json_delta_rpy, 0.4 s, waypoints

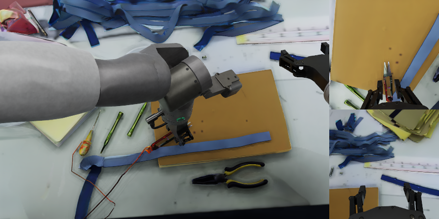R 466 -245 165, 80 7 -60, 10 -99 2, 72. L 365 8 38, 0 0 -100, -88 -47 0, 24. Camera 120 49 856, 34 -3 -94, -8 -100 0

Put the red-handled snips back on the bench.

{"left": {"position": {"x": 0.9, "y": 0.9, "z": -6.9}, "rotation": {"roll": 0.1, "pitch": -0.2, "yaw": 0.4}, "grip": 0.31}}
